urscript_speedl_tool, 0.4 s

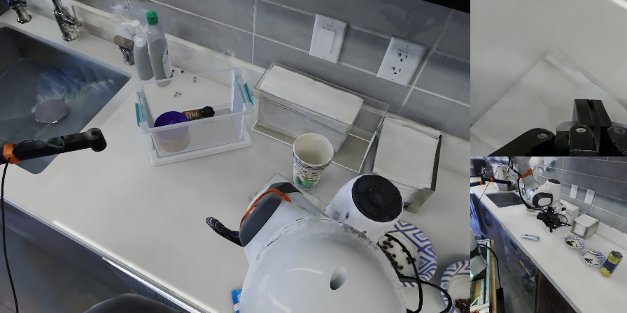R 180 787 305, -1 98 18, -100 -1 3, 6. Camera 851, 0 83 56, 100 0 0

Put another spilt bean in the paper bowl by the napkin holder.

speedl(in_tool([0.000, -0.146, -0.005, 0.04, 0.09, 0.19]), a=5)
rq_move(255)
